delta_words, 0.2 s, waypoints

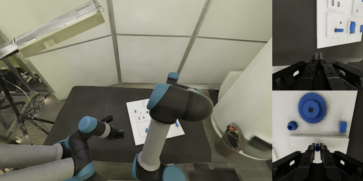R 258 906 638, -7 98 -20, 97 12 21, 11. L -76 806 320, 52 85 13, 82 -53 20, 1. Camera 959, 1 75 66, 100 -2 0

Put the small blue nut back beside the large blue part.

R left 2 down 1 near 8 tipaway 11 tipright 4 close 11 L right 0 tipaway 0 close 1
